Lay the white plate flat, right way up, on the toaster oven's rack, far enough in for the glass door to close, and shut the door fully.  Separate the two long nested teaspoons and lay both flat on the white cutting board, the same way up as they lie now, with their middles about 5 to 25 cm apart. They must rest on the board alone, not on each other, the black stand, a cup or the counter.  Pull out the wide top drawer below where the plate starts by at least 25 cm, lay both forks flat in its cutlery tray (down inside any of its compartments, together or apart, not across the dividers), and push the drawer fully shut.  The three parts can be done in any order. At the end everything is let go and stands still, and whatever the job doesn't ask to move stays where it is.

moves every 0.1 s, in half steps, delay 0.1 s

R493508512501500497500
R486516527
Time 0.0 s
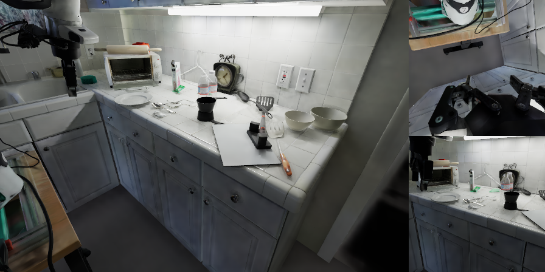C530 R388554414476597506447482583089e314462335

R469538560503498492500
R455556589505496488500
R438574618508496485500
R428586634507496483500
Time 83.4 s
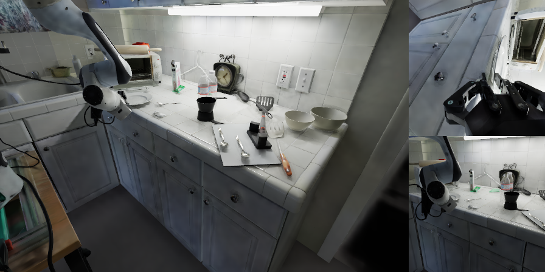C530 R399599498496548588498412548028e373467393

R517476530509498500500
R516478528507498501500
R515480535507498501500
R516480541507498501500
R516480541507498501500
R516480541507498501500
R516480541507498501500
R516480541507498501500
R516480541507498501500
R516482541507498501500
R516482541507498501500
R516482541507498501500
R516482541507498501500
R511478526507498501500
R504476509507498501500
R505472497507498501500
R506468486507498501500
R513466485507498501500
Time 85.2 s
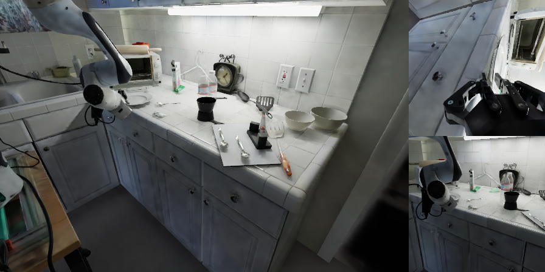C530 R399599498496548588498412548028e373467393

R518462487507498501500
R515462495509498500500
R511462499507498501500
R504466503508496503500
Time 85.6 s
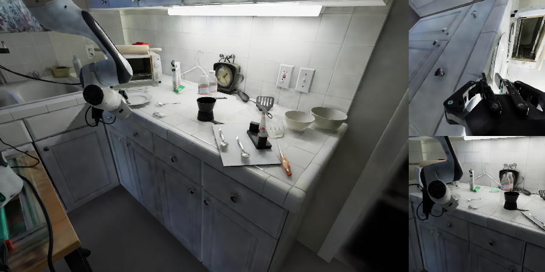C530 R402598496497548588498412548028e372467392

R501468502508496503500
R501470502508496503500
R501470502506498504500
R503474501505498502500
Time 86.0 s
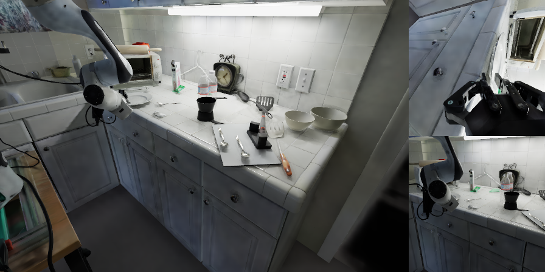C530 R402597496496546589497411546028e372466391

R502480499
R500488500
hold
hold
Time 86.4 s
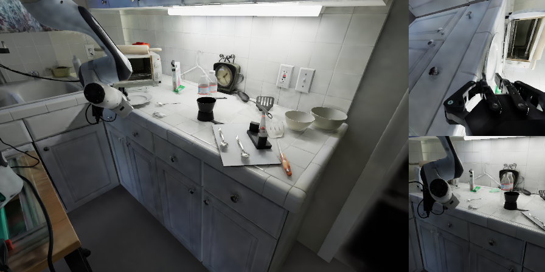C530 R402594496495545589497411545028e370465390

R500504500
R501506502
R501504502
R501504502
R501504502
R501504502
R501504502
R501504502
R501504502
R501504502
R501504502
R502502504
hold
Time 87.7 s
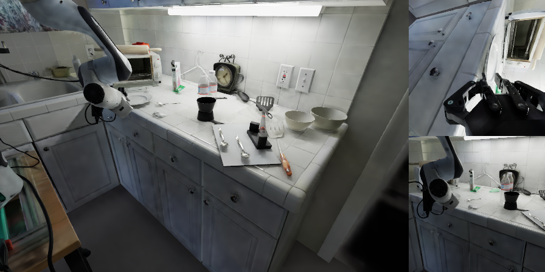C530 R402594495495545589497411545028e370465390

R502500504
R504500503
R502504513
R503508523
R502512530498502501500
R498516537
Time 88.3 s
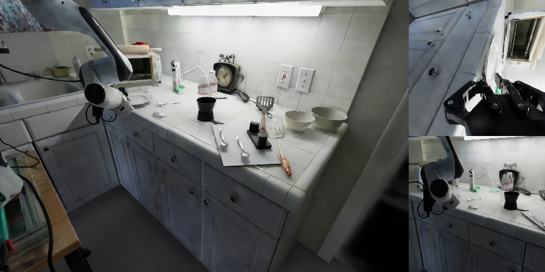C530 R402594497495544590498410544028e372466391

R498518537
R499518534
R499516530
R499514525
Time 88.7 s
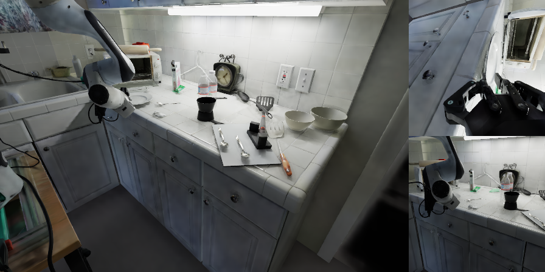C530 R402596501494544590499410544028e373468393

R500512518
R499510512
R499508507
R499506503
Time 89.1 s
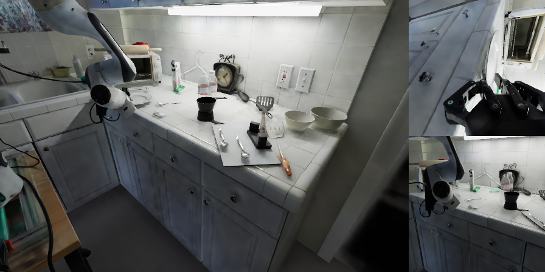C530 R402597504494544590499410544028e375469395

R499506503
R499504503
R497504504
R496502502
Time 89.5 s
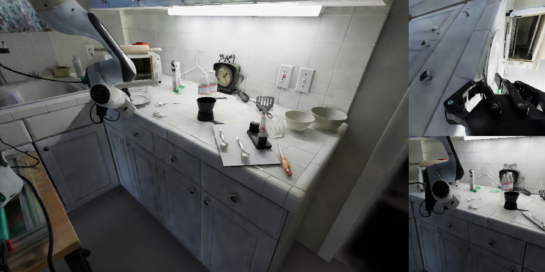C530 R402597504495545589499411545028e375469395

hold
hold
hold
hold
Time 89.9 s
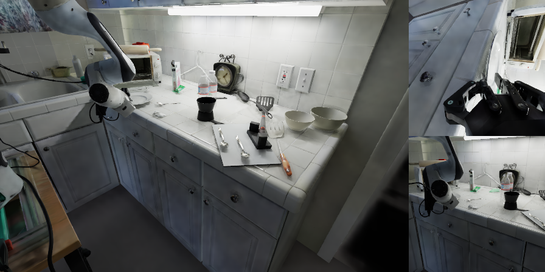C530 R401597504496546589498411546028e374469395

R502500499500500500472
R502498499500500500472
R502498499500500500476
R501496502502500499487
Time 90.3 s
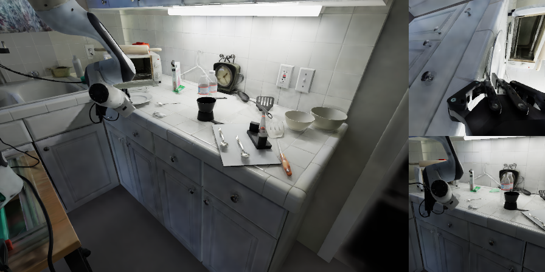C530 R402598504496546589498411546009e374469395

R501496502503500501491
R500496500503500501491
R500496500503500501491
hold
R500480500510500502491
R500464500516500501491
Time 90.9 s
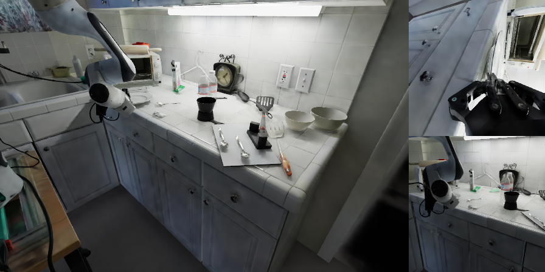C530 R402597504496545589498411545008e374469395

R500444496525500501492
R497430490531500500493
R496430487531500500495
R494424487531500500495
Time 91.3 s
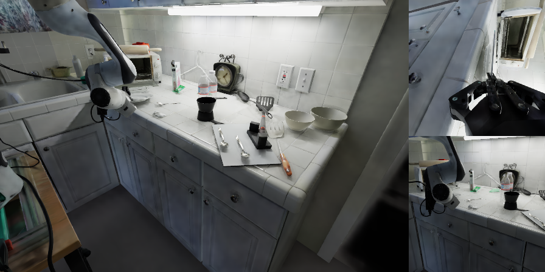C530 R402592505495533594499406533005e375469394

R496430491524500499495
R495436494520500499495
R493446495513500498495
R492454497511500499495
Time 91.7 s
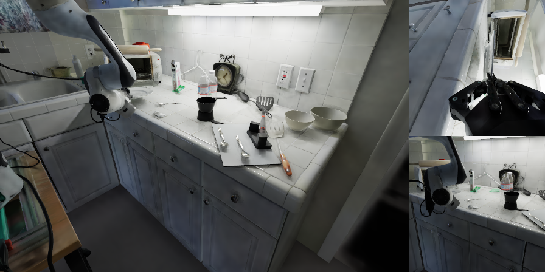C530 R403588505495526596500404526005e376468392

R492460497508500498495
R492464497508498498495
R492464497508498498495
R492466497508498498495
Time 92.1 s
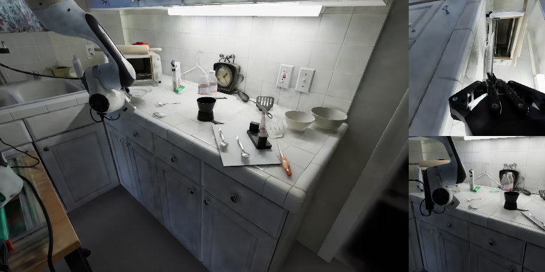C530 R402586505495525597500403525005e375468391

R494470496
R497478495
R498488496
R499496498
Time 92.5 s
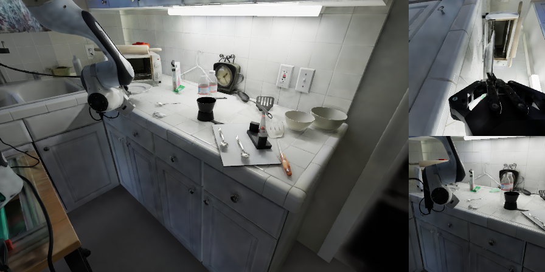C530 R402582504495522597498402522005e373466390

hold
R501504502
R501504502
R502504504
R502504504
R502504504
R502504504
R502504504
R502504504
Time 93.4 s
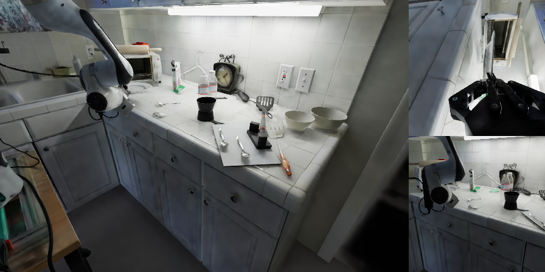C530 R401582504495522597498402522005e372466390

R502504504
R502502504
R502502504
R502500504
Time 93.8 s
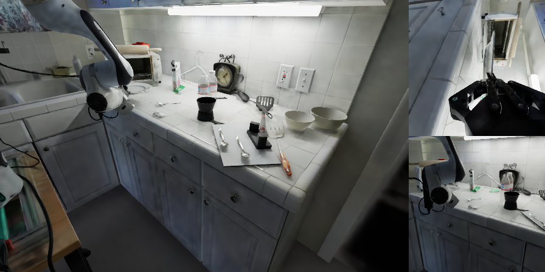C530 R401582504495522597499402522005e373466390

hold
hold
hold
hold
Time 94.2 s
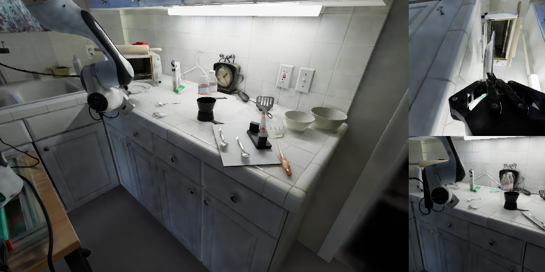C530 R402582504495522597499402522005e373466390

hold
R495496522
R491492545
R482484594
R473482636
R465480673
R461480693
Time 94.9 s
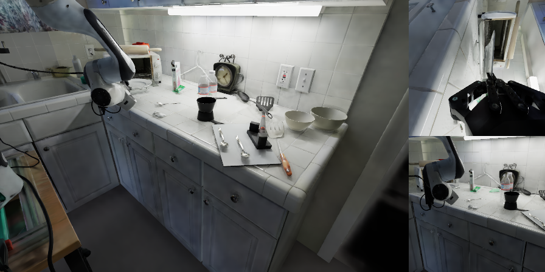C530 R400579516494520598498402520005e373468394

R462486690495504503495
R465496682495504503495
R468506665495504503495
R468512656496504500495
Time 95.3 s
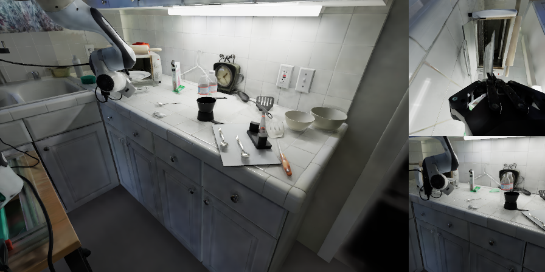C530 R392573542493520598499402520005e374475405

R464518649496506500495e491580596
R458520646495506498495e482586596
R452522646494504496495
R447522646496504496495
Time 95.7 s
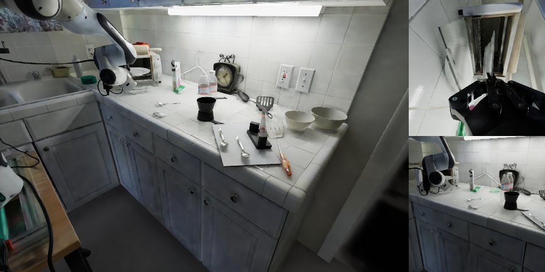C530 R386572563493520598501402521005e373484416

R449522646496504496495
R452524646496504496495
R453526644495504494495
R454526643496504496495
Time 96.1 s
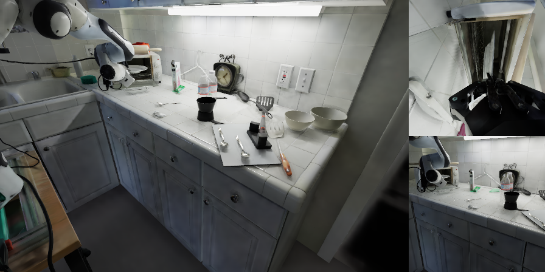C530 R376572584493521598501402521005e368499430

R458526628496504496495
R464526616496504497495
R474530593494506496495
R483534575494508496495
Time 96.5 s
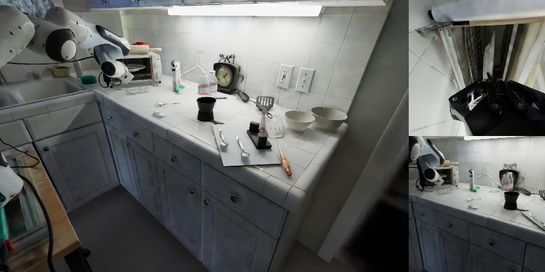C530 R369574601490523597499403523005e359518439

R493534550492510497495
R497532530492510497495
R499520516496508496495
R504508509498508496495
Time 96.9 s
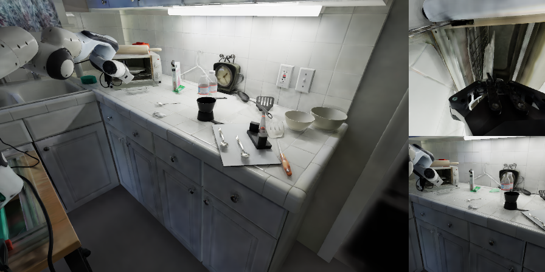C530 R367578607491527596500404527005e349532443

R508508503498508496495
R509508500498506496495
R505508497499506494495
R501508497499506494495
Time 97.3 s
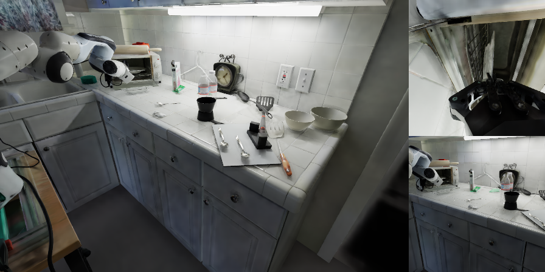C530 R368578607492527596501404527005e348536444

R499508498499504494495
R496508497
R499508498
R501508497
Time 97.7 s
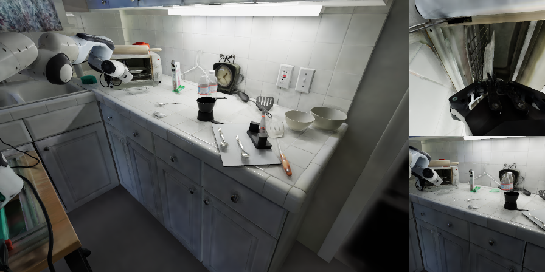C530 R368578607495527596499404527005e346537444

R501508497
R501508497
R501508497
R501508497
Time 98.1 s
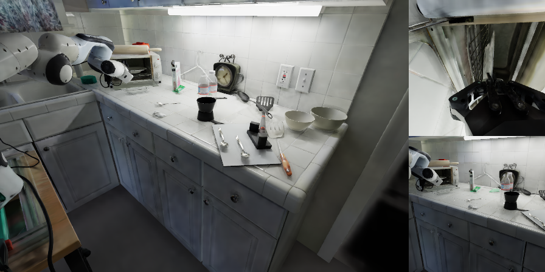C530 R368578607495527596498404527005e346538444

R501508497
R501506497
R502506499
R502504499
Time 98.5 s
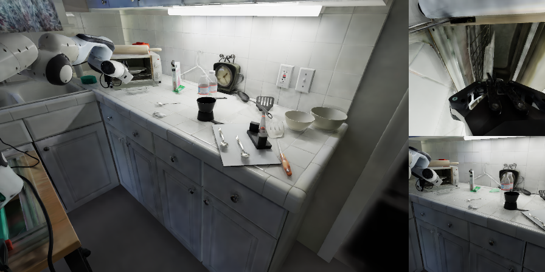C530 R368579607495527596498404527005e346538444

hold
hold
hold
hold
R502502499496500502514
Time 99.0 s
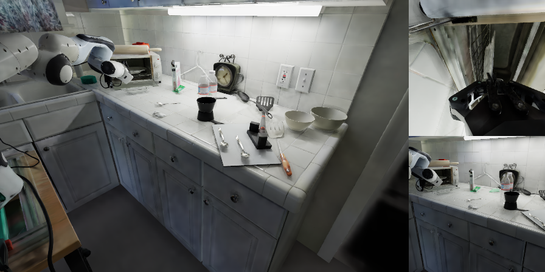C530 R368579607495527596498404527005e346538444

R502502499496500502507
R500504500496500502517
R496500500496500502508
R492498502496498502508
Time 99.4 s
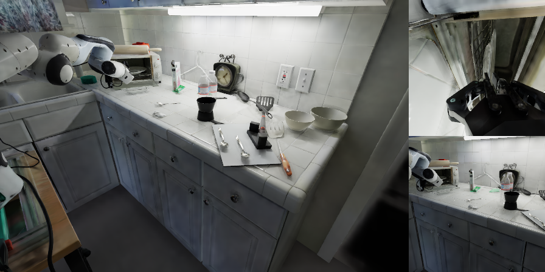C530 R369580607496528596499404528020e346538444

R489500501
R487496487
R488490470496496500500
R493484454495496498500
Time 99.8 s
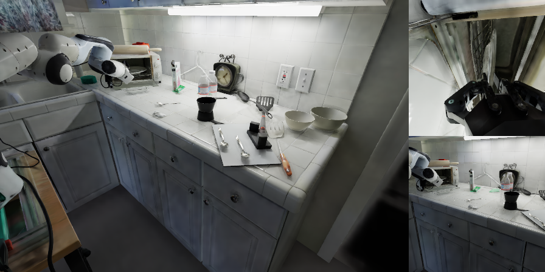C530 R369580607495529596499404529024e347536444

R500480442492496497500
R500480433489496496500
R495480427489496496500
R488486403487494495500
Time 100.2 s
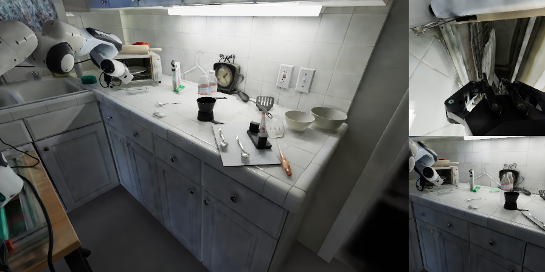C530 R371578601496530595500405530024e354523442

R486490382487492495500
R487496361487490495491
R491500346487490495491
R492504334487490495487
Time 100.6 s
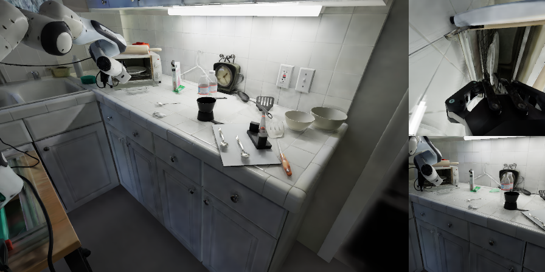C530 R371579588495536593500407537017e360507436

R488504332487490495493
R486504335487490495487
R480502342489490496493e494382411
R478506361491490495495e489402423
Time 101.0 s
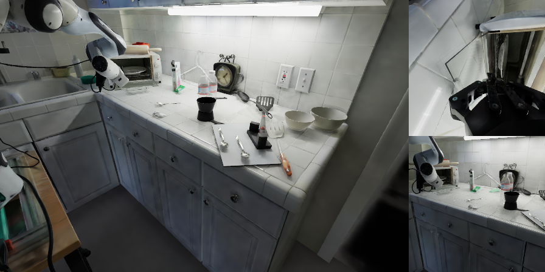C530 R373583567493545589498411545003e364490426

R479510376494492496500
R483520397496492497500
R484528414496494497500
R489532441
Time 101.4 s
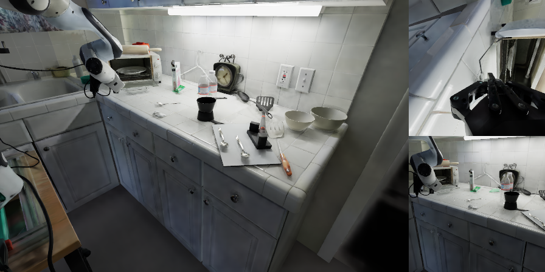C530 R372589550490551586496414551000e363481418

R489534465503496496500
R491524487507496496500
R492516502507496496500
R495504512507498496500
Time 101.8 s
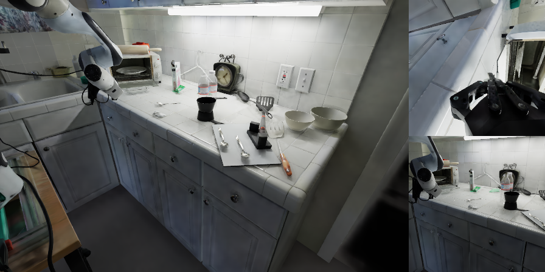C530 R372596542489553584497415553000e364479417

R493498517506498495500
R494492519506498495500
R494490519506498495500
R494490519506498495500
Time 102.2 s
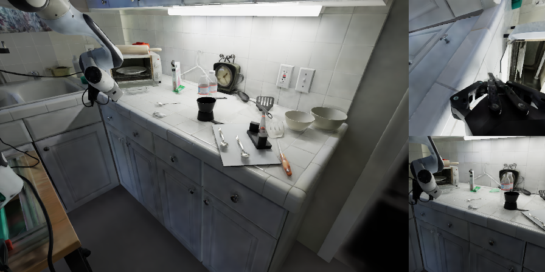C530 R372597541489553584496415553000e364480417

R494490519506498495500
R493492517507498496500
R495494516
R496496511
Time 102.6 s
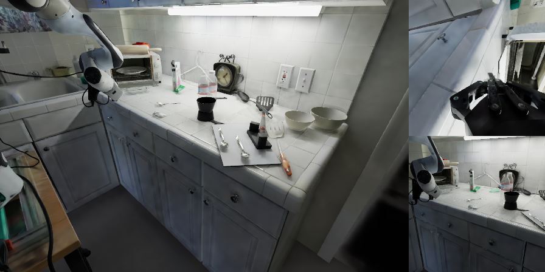C530 R371596542489551586495414550000e364480417

R497500508
R498502505
hold
hold
